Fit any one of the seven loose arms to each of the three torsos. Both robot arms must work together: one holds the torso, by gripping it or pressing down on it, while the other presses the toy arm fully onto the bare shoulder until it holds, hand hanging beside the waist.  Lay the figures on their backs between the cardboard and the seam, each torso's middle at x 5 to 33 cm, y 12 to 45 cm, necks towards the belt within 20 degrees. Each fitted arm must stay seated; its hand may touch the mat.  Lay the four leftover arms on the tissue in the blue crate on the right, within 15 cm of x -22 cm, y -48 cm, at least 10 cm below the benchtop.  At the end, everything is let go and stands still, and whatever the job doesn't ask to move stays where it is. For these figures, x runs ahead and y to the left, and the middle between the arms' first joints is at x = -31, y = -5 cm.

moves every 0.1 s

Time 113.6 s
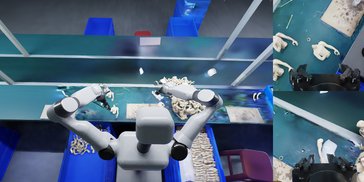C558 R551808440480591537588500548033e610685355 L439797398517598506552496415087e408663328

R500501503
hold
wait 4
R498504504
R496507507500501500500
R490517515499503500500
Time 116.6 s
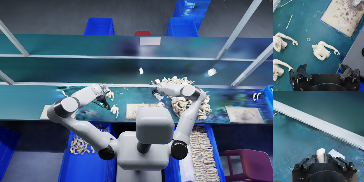C558 R544827453482591537590500544022e595695370 L439797398517598506552496415087e408663328

R502478495
R503470490500499500490
R507469479500496500490
R510473469500494500490
R515479454499493500490e523471468
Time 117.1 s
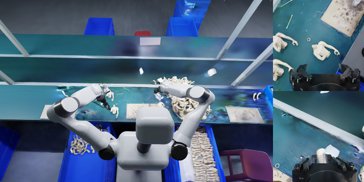C558 R548813444480591536587500549022e603685360 L439797398517598506552496415087e408663328

R516482444499491501490e527472462
R518483439499490501490
R519484438499490501490
R518484438500490501490
R518484438500491500490
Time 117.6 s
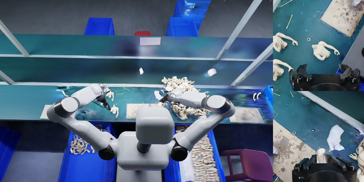C558 R558804415473591532577500563022e618675336 L439797398517598506552496415087e408663328

R518484438499491500490
R517483439500490501490
R519485440500491501490
R519486440500491501490e507487434
R521494445500490501490e498486443
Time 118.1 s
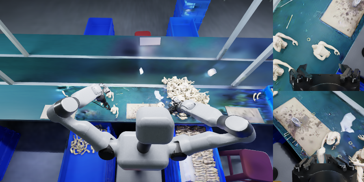C558 R568797385467590527564500577022e628671306 L439797398517598506552496415087e408663328

R525503449500490500490
R528518455499490501490
R531527460500490501490
R535537463499490501490
R536541465499490500490
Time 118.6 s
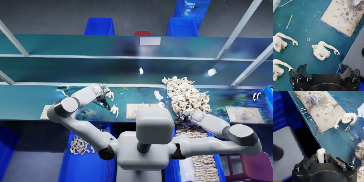C558 R582808364461590520547500589022e628670294 L439797398517598506552496415087e408663328

R537543466499490500490
R537543466500490500490
R538544467500490500490
R538544466499490500490
R535545470499491500490
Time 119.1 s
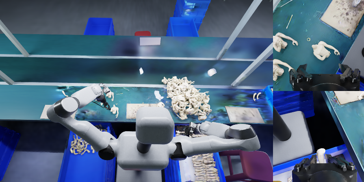C558 R599830346456589512527501596022e636681299 L439797398517598506552496415087e408663328

R533546474500493500490
R523549483500495500490
R516551489
R508552498
R506553501
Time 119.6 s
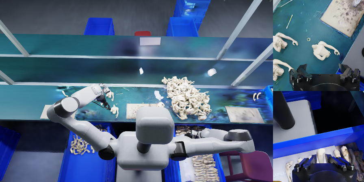C558 R606855339455589509521501598022e646703300 L439797398517598506552496415087e408663328

R504546502
R504538501
R505524502
R504515501
R504506502
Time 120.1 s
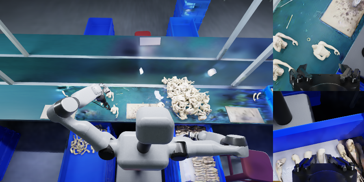C558 R606869339455589509521501598022e649719297 L439797398517598506552496415087e408663328

R502502501
R502500501
R502501500
R502501500
R502500500
hold
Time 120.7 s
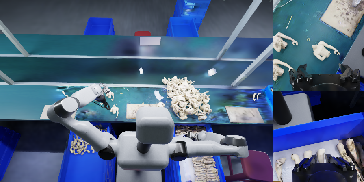C558 R606870339455589509521501598022e649720297 L439797398517598506552496415087e408663328

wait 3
R500500501500499500515
R500500501500499500515
R500500500500500500513
hold
hold
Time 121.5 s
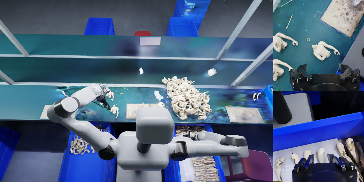C558 R607870340456589509521501598035e649719297 L439797398517598506552496415087e408663328

hold
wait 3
R500495500
R500489500
R500475501
R499465500
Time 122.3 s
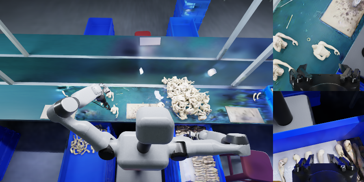C558 R607863340456589509521501598035e647712298 L439797398517598506552496415087e408663328

R499455500
R497449499
R498452500
R497458499
R498471498e484468509
